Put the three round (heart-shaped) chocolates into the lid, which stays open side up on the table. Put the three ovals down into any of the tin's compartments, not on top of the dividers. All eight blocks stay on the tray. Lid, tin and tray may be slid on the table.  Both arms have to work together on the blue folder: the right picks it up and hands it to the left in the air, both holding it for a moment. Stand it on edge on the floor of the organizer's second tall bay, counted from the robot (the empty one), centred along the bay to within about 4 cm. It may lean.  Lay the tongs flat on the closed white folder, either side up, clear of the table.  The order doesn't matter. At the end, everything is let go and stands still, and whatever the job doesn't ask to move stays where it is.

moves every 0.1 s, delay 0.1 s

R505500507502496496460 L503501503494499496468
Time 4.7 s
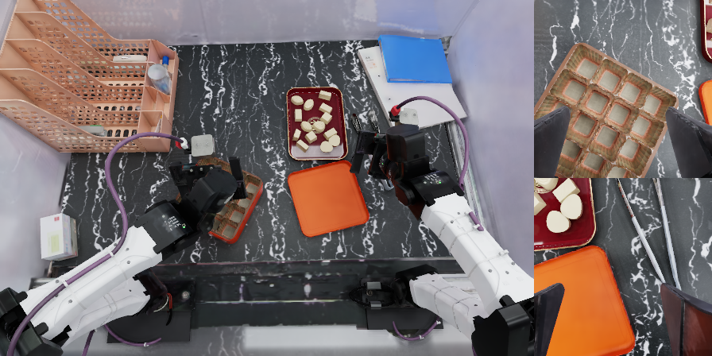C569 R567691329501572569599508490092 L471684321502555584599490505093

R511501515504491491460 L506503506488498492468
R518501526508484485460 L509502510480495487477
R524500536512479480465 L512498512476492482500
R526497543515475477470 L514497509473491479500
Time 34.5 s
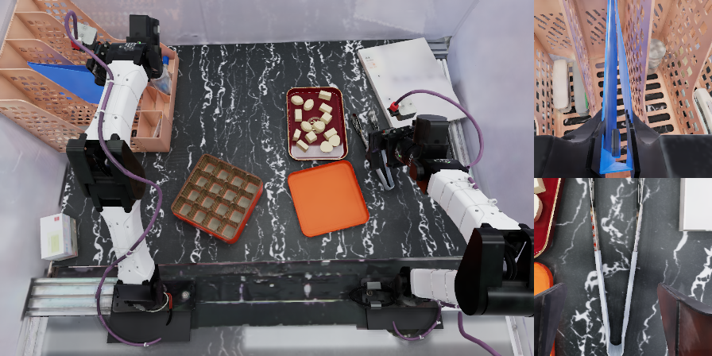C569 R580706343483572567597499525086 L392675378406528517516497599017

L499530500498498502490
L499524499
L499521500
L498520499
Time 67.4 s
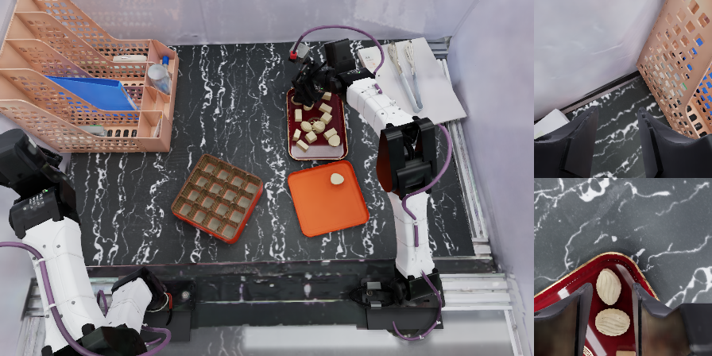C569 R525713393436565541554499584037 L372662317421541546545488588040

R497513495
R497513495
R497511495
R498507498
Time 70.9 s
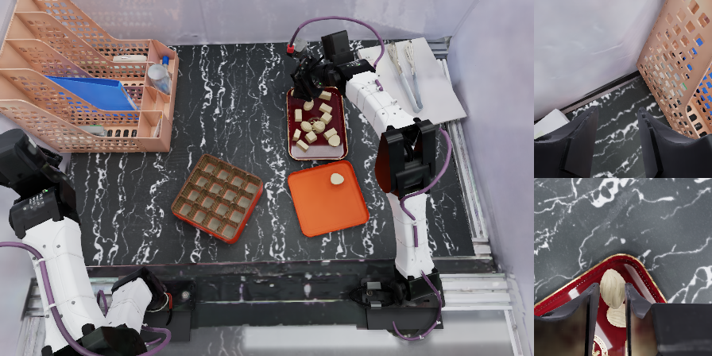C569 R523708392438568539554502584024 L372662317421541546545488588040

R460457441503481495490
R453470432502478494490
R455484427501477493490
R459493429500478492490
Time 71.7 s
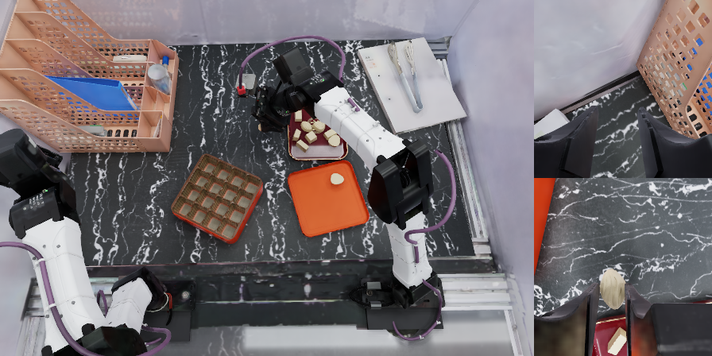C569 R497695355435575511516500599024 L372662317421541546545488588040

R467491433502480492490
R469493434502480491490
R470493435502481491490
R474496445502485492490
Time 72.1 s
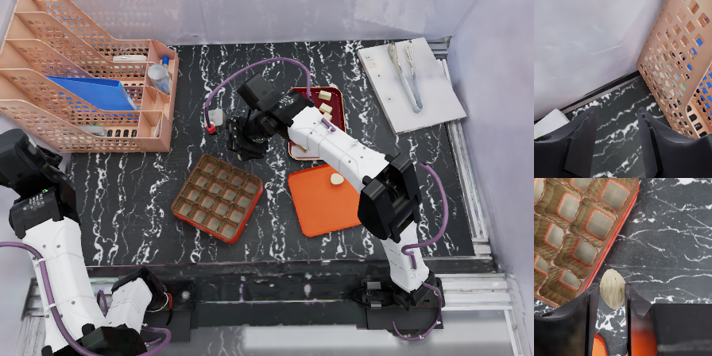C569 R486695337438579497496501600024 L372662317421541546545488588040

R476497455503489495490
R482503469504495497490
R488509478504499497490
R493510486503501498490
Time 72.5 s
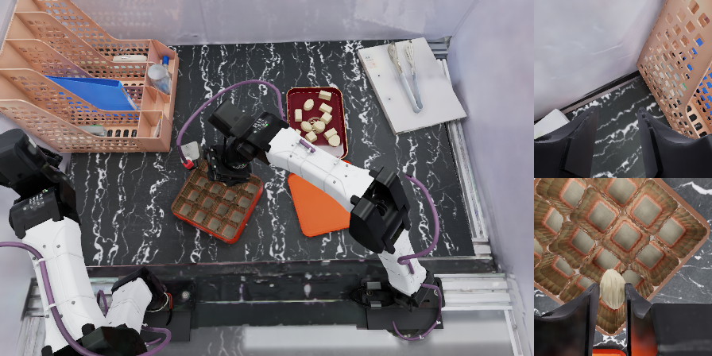C569 R476696319444582487479502598024 L372662317421541546545488588040

R495506492503503499490
R496499498504503501490
R497496501504503501490
R498494501503503501490
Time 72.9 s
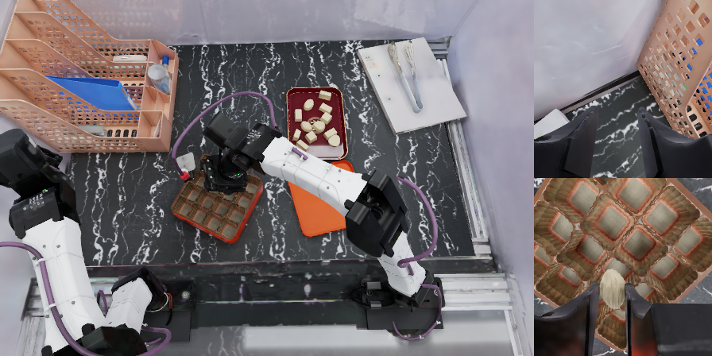C569 R475699316446583486479502598024 L372662317421541546545488588040

R498492501503502501490
R498492501503502501490
R498492501503502501490
R498493501503502501490
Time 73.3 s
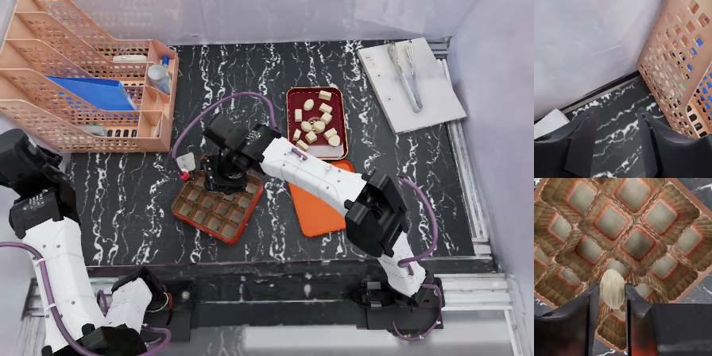C569 R474700316446583487479502598024 L372662317421541546545488588040

R499493500503501501490
R500494500
R501498500
hold
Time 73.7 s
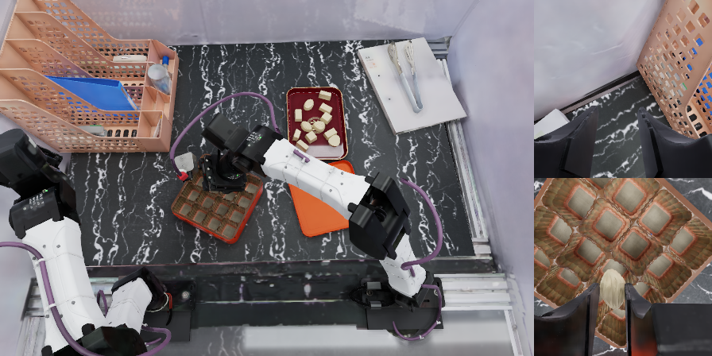C569 R474697316445583490481499598024 L372662317421541546545488588040

R501504500
R501504500
R501503500
R501503500
R501503500
R501503500
R501503500
R501503500
R501503500
R501503500
R500502500
R500502500
R500502500
R500502500
R502508501
R503513503499498500490
R503518503
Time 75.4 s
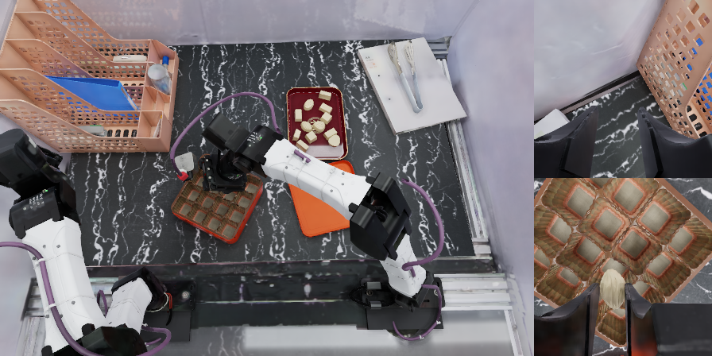C569 R474698316445583490481499598024 L372662317421541546545488588040

R500519503
R498519503
R497517503
R496515504
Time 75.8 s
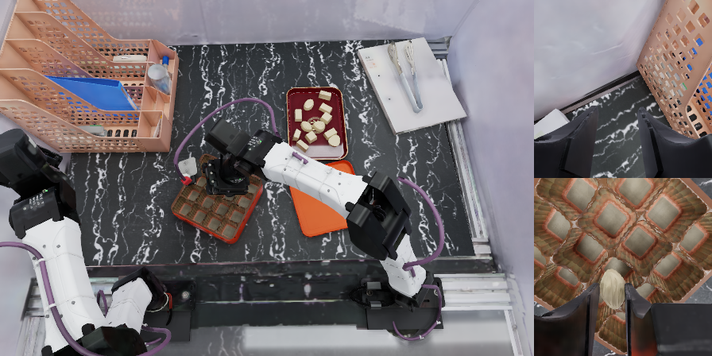C569 R475702315447584489480500598024 L372662317421541546545488588040

R496514504
R497515504
R498516503
R498515503
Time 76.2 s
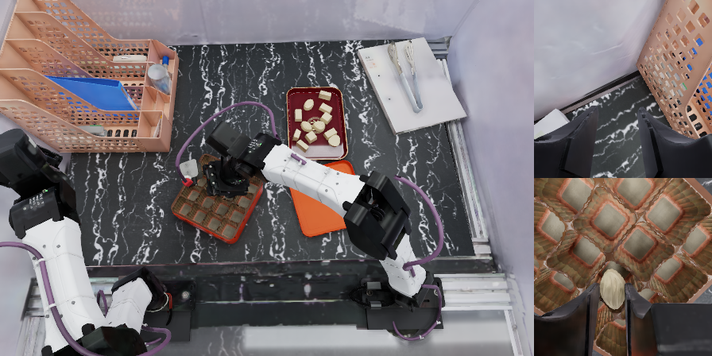C569 R475705316446584490479499598024 L372662317421541546545488588040

R497512503
R497508503
R498506503
R498506502
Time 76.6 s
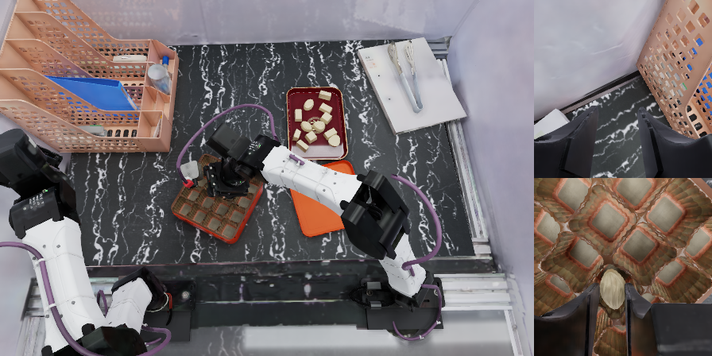C569 R475707316446584490479499598024 L372662317421541546545488588040

R499506502
R499506502
R500505501
R500502501
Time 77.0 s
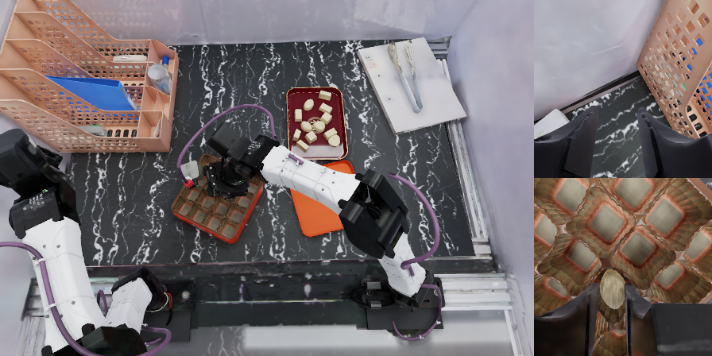C569 R474708316445583489479499598024 L372662317421541546545488588040

hold
hold
hold
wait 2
R501500501501500499514
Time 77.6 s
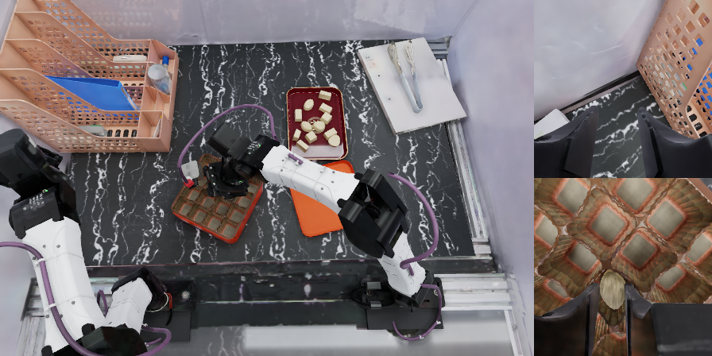C569 R474708316445583488478500598024 L372662317421541546545488588040

R501500501501500499507
R501500501500500499506
hold
hold
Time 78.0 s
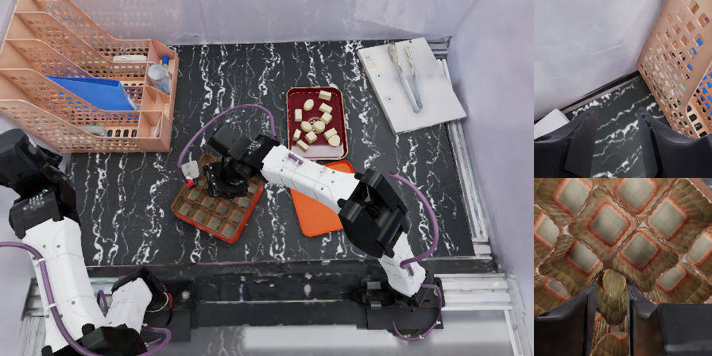C569 R474708316445582488478499598027 L372662317421541546545488588040

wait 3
R501488501
R501474501
R501461501
R501451500
R504450502501503499500
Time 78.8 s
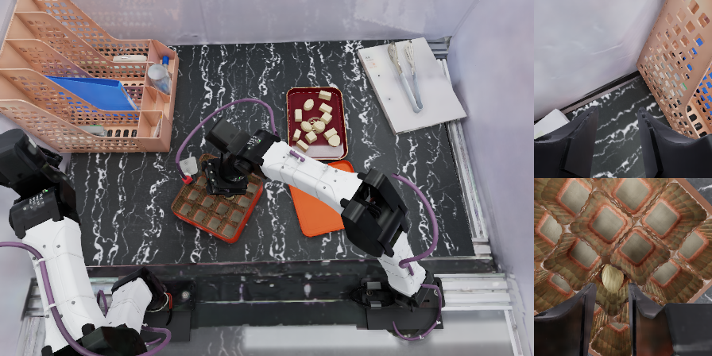C569 R474703317445582488478499598030 L372662317421541546545488588040

R510454503501505499500
R518467511501516499500
R524474519502526500500
R528476526504534503500
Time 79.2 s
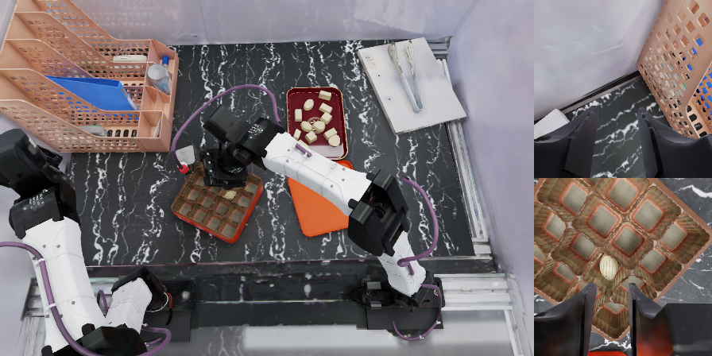C569 R476696319446583491483500599030 L372662317421541546545488588040

R527474532507538506500
R522472538510540508500
R518473542511541509500
R518476543511542509500
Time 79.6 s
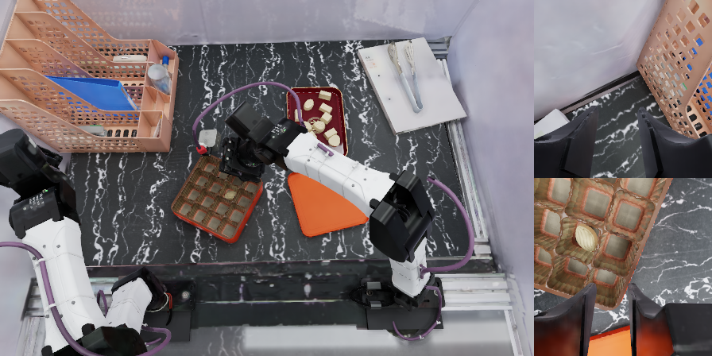C569 R486696325448585507511498599030 L372662317421541546545488588040

R520478542510542509500
R522477543511543509500
R522475543511543509500
R523474543512543509500
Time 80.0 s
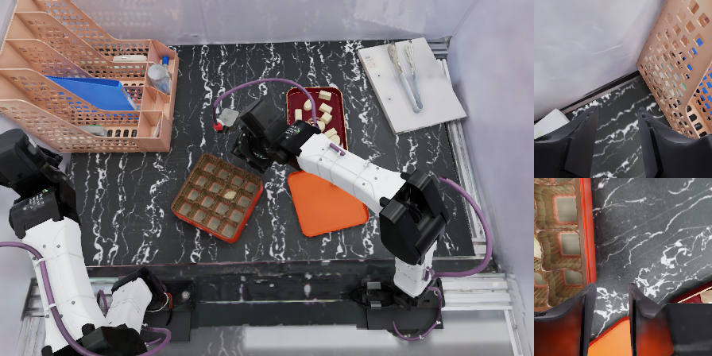C569 R494698336455583533550493586030 L372662317421541546545488588040

R524474542512543509500
R526475542512544509500
R527475542513544509500
R528476542513544509500
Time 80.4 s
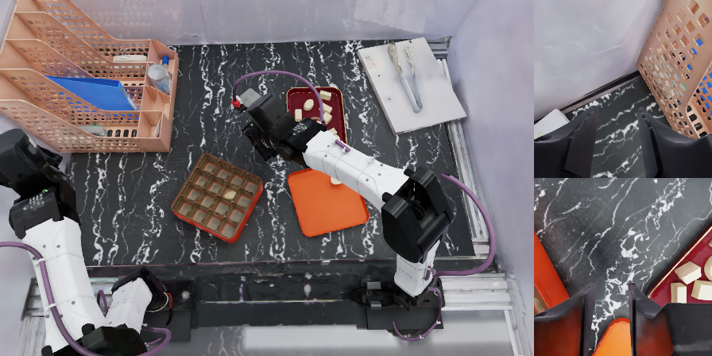C569 R502698346469580552578490562030 L372662317421541546545488588040

R529480541512544508500
R529483542512544507500
R528485543511544507500
R528485543511544506500
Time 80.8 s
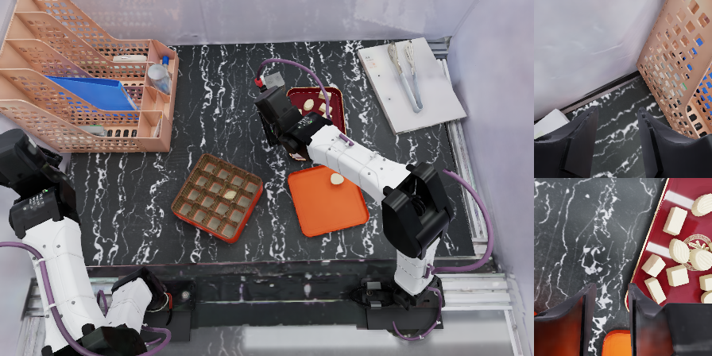C569 R510697355489575566595489528030 L372662317421541546545488588040

R531484540511544505500
R533485538511545504500
R535487535510545504500
R535493532509539503500
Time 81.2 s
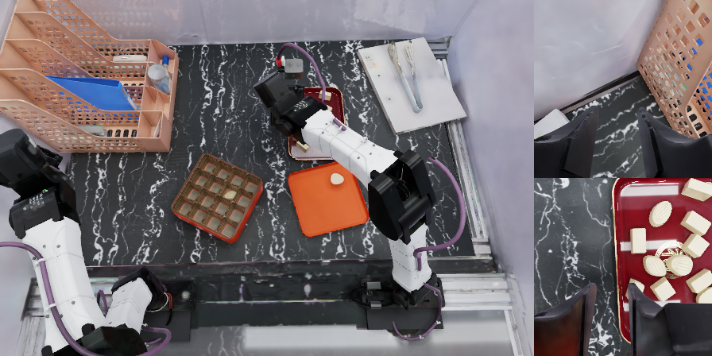C569 R516698367512570570599493490030 L372662317421541546545488588040

R536497529507533501500
R536504527506523500500
R533507529506515499500
R528507526506509499500
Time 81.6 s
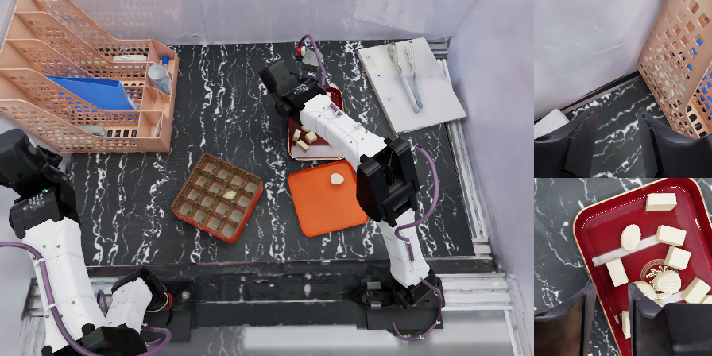C569 R524702376529570566593495464030 L372662317421541546545488588040

R521505526507506499500
R512502521507504499500
R506500515506502499500
R502497509505501498500
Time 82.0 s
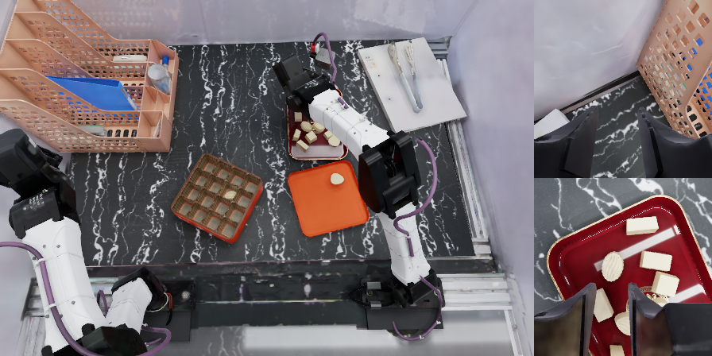C569 R531707383533569565591496458030 L372662317421541546545488588040

R500493506504501498500
R501493504504501498500
R501494503503501498500
R501493503504501499500
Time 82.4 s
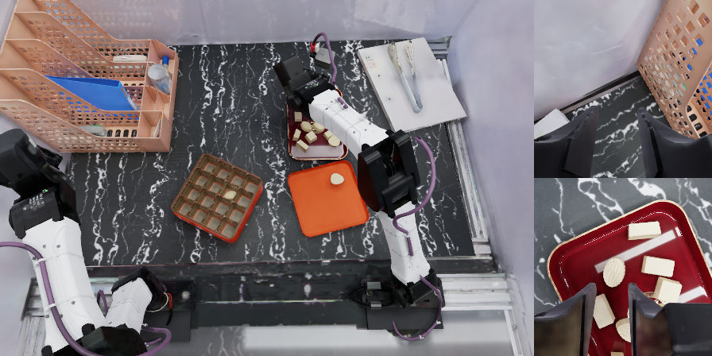C569 R531707384532568566591497459030 L372662317421541546545488588040

R501493503503502499500
R501494502503502499500
R502493501503502498500
R501494501502502499500
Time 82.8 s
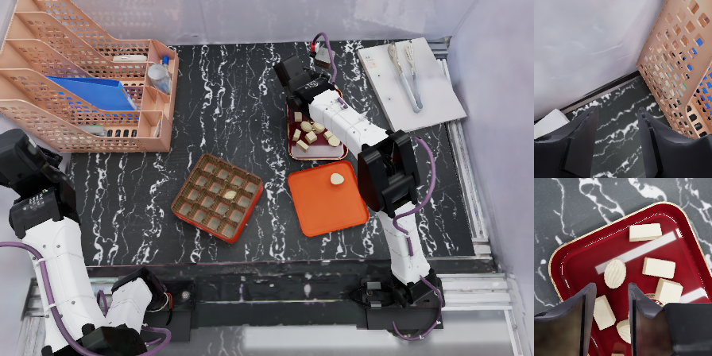C569 R532707384533567566591497458030 L372662317421541546545488588040

R500494501
R499495501
R499496501
R499496501
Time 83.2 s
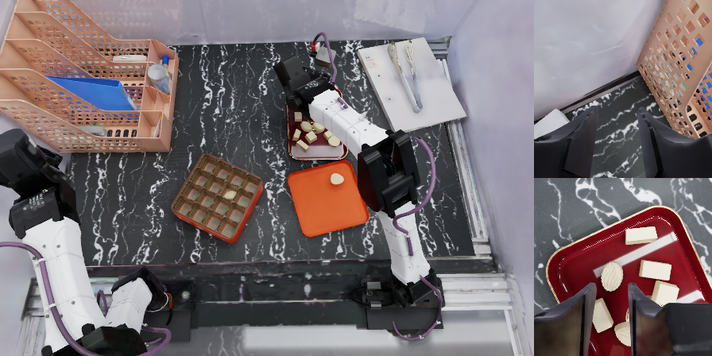C569 R532707384535566567590496457030 L372662317421541546545488588040

R499496501
R498496501
R498496501
R499498500
hold
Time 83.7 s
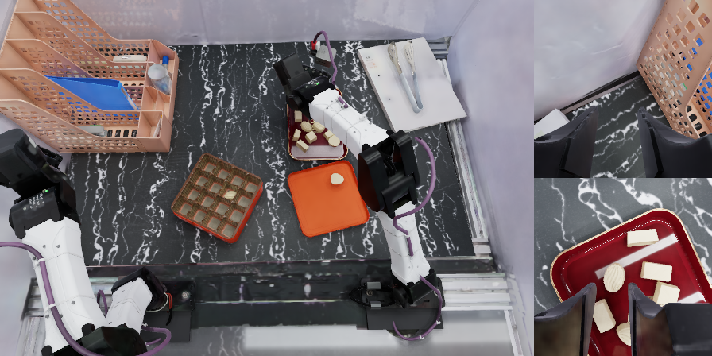C569 R532706385534566567590497457030 L372662317421541546545488588040

R501502498
R501502498
R500502499
R500501499
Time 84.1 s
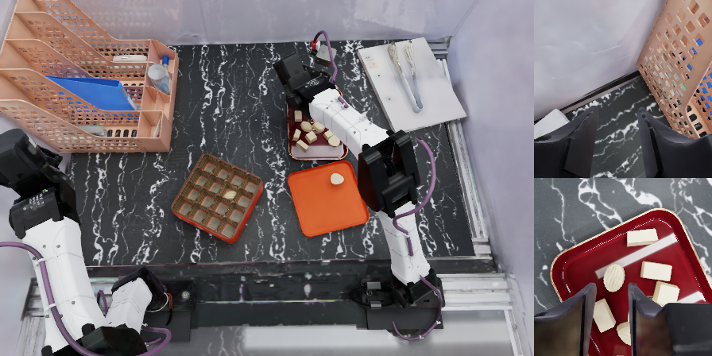C569 R532706385534566567590497457030 L372662317421541546545488588040

hold
R501508502500502500510
R501515504500504500510
R501515504500504500508
R501517504500504499500
R502516502500503499500
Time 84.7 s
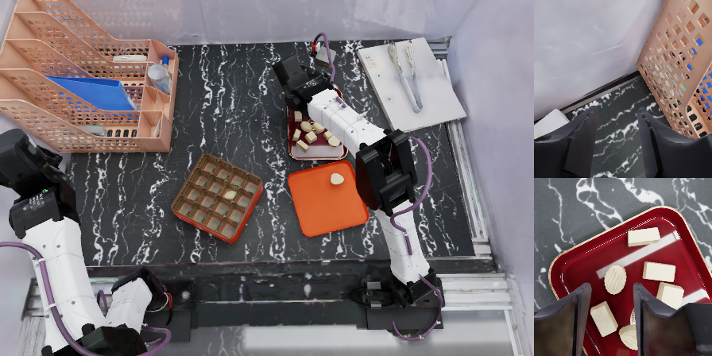C569 R532708385536566566589497455040 L372662317421541546545488588040

R501513503
R501512504
R501510503
R501511503
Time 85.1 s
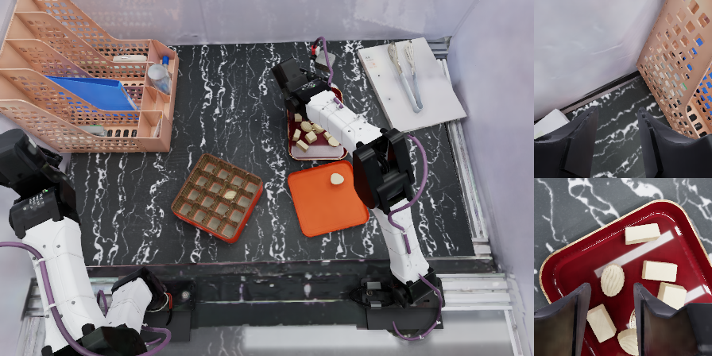C569 R532711385537567565588496453041 L372662317421541546545488588040

R500513503
R501514502
R501518501
R502520500
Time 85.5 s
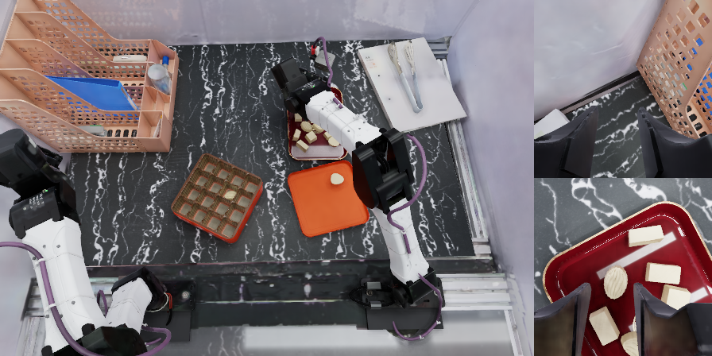C569 R532711386537566566588498453041 L372662317421541546545488588040

R502521499
R503519499
R503516499
R503514499
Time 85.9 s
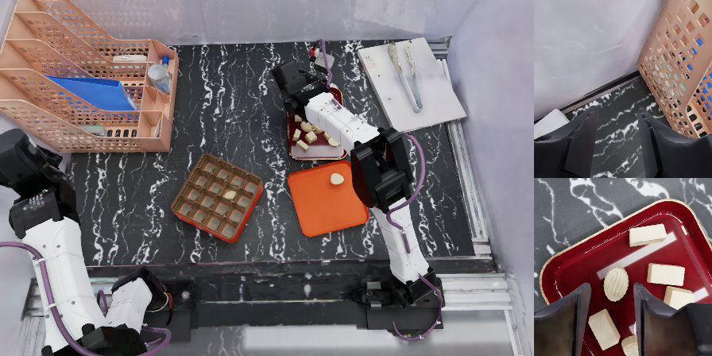C569 R532713386537566566588498453041 L372662317421541546545488588040

R502513499
R503513498
R502512499
R502508499
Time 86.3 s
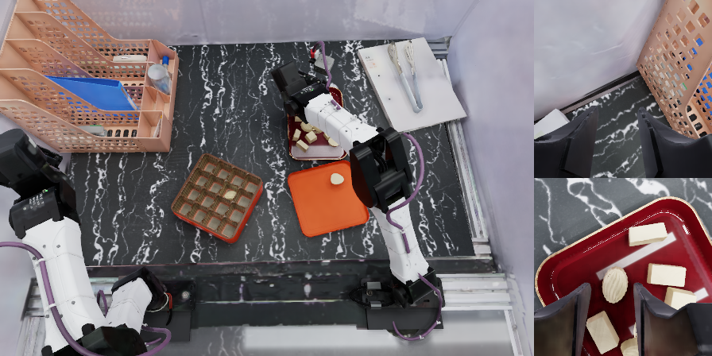C569 R532716386537566565588497453041 L372662317421541546545488588040

R500503501
hold
R500497501
R500498500
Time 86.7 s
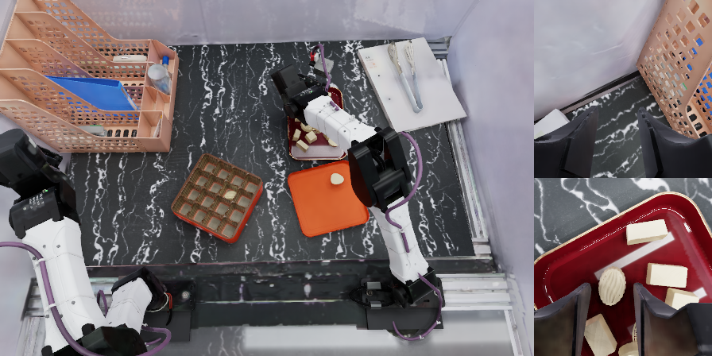C569 R532717386538566565588496453041 L372662317421541546545488588040

hold
R500498500
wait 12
R499499500500500500473
R499499500500500500473
R500499500500500500480
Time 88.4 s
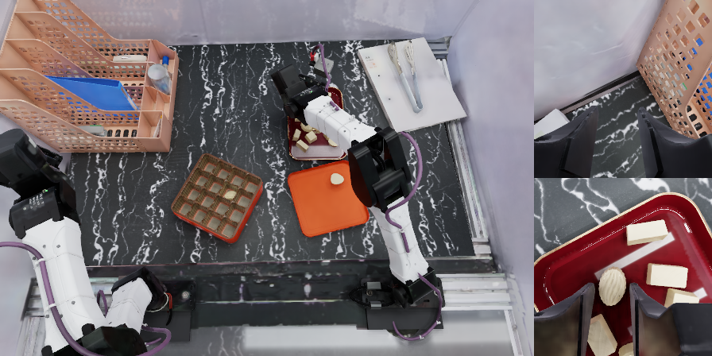C569 R532717386538566565588496453029 L372662317421541546545488588040

R500499500500500500490
R500499500500500500490
R500499500500500500490
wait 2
R500484500
R500469500
R499451500
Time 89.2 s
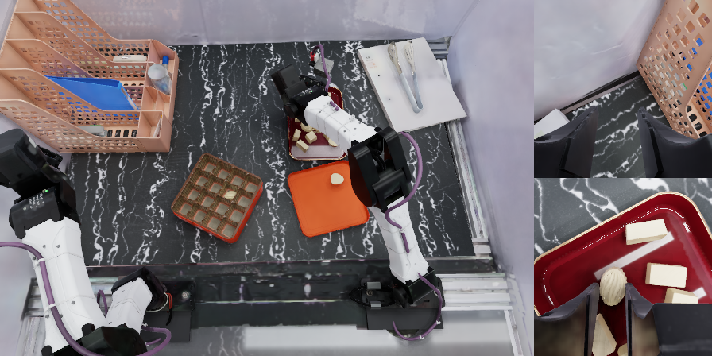C569 R533717385538566565588495453024 L372662317421541546545488588040

R496436501
R488432490501496502490
R482433477499492501490
R470449458496486501490
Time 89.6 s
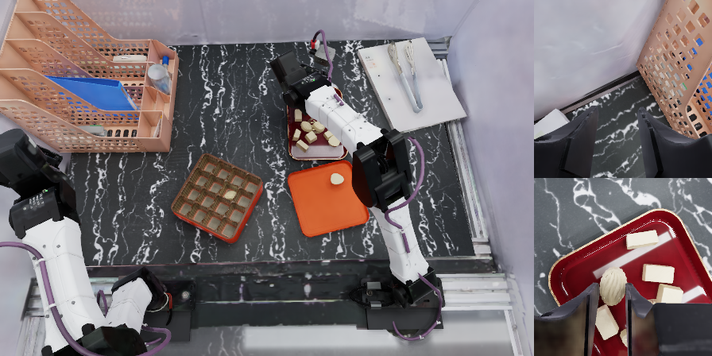C569 R532705386538566564588495453024 L372662317421541546545488588040

R454462447494480502490
R445479438491476502490
R445493434488475501490
R447500435487475501490
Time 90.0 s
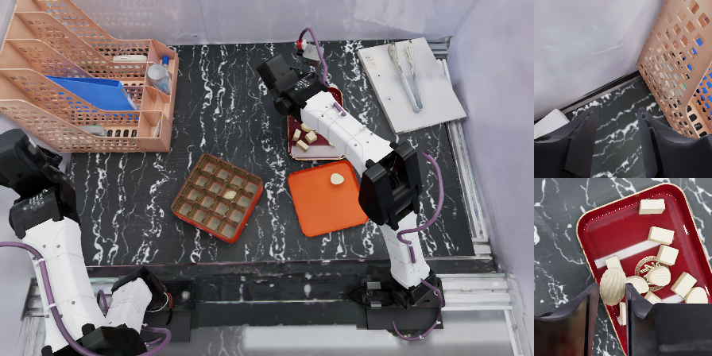C569 R521693372528568567594494467024 L372662317421541546545488588040

R451502435487475501490
R451499435488475501490
R451495435489475502490
R450493435489475502490
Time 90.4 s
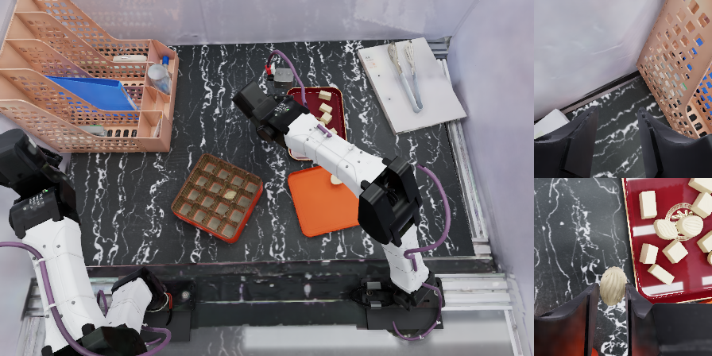C569 R507695353514575564599491489024 L372662317421541546545488588040

R451495433488475502490
R452497432488475501490
R452497432488475501490
R452495433488475502490
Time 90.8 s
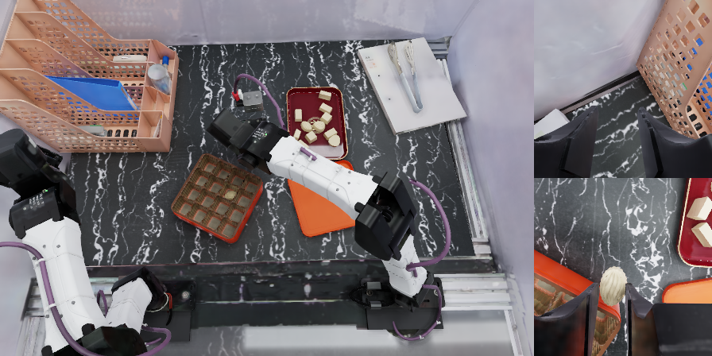C569 R492695335500581559599491512024 L372662317421541546545488588040

R451492435488475503490
R454495444490480503490
R459503450492484502490
R469516460493490500490
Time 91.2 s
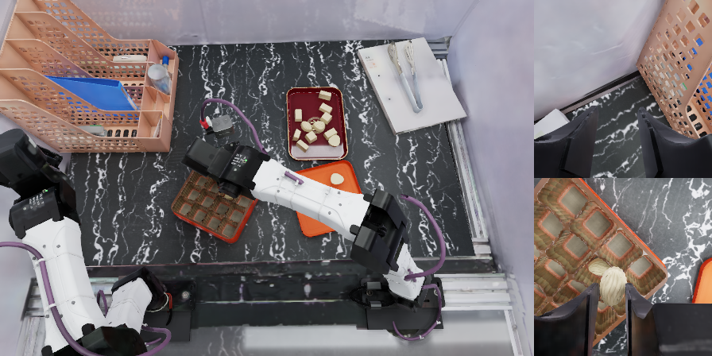C569 R479691318487585552594495533024 L372662317421541546545488588040

R477525466494494498490
R483522476495497499490
R486515483496498501490
R489509489496499501490
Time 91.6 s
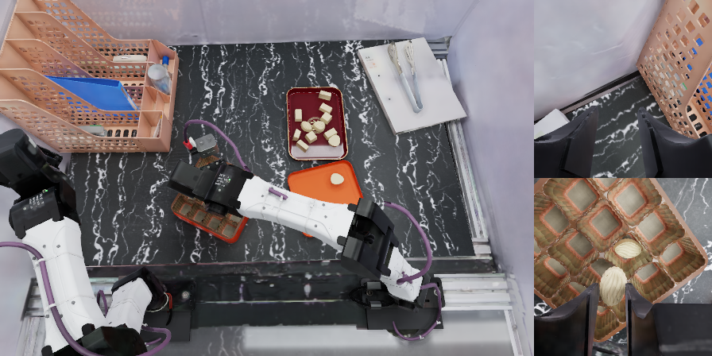C569 R474696309485586548592494539024 L372662317421541546545488588040

R491507493497499501490
R492507493497499501490
R492506493497499501490
R492505493497499502490
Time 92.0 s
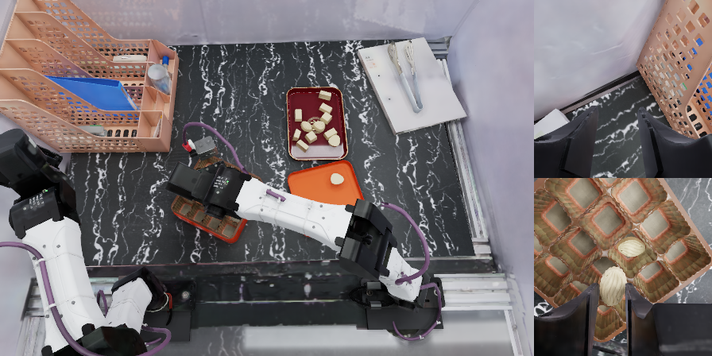C569 R474697308485587548592494539024 L372662317421541546545488588040

R492505494497498501490
R492504494497498501490
R493503495
R497501496
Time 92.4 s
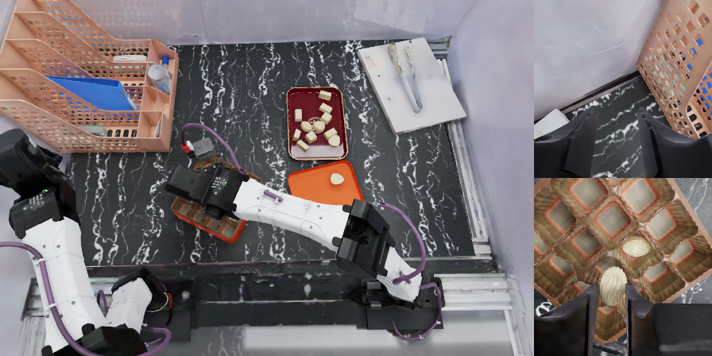C569 R472698308485587546592495539024 L372662317421541546545488588040

R500499498
hold
R501498501
R501498501
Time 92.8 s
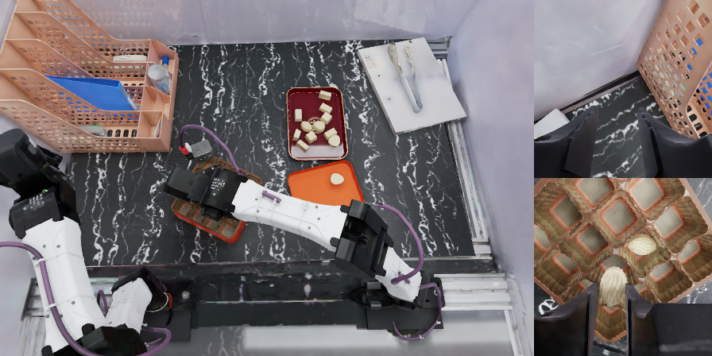C569 R471698307484588545591496540024 L372662317421541546545488588040

R501498501
R501498501
R501498501
R501498501
R501498501
R501498501
R500498501
R500498501
R500498501
R500498501
R500498501
R500498501
R500504500501501501490
R500509498
R500514498
R500519498
R500518499
R498515499
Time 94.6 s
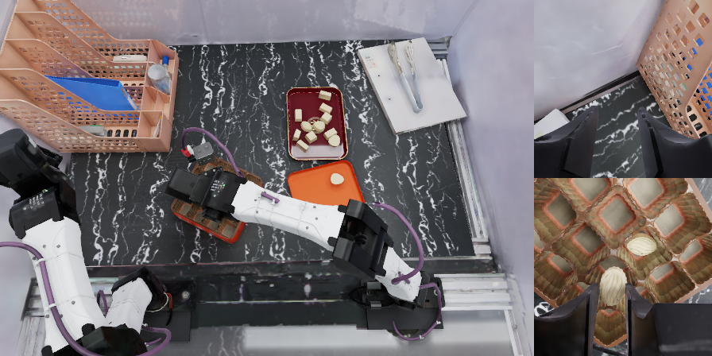C569 R472702306485588545592496540024 L372662317421541546545488588040

R498514499
R498514499
R499515499
R500516499
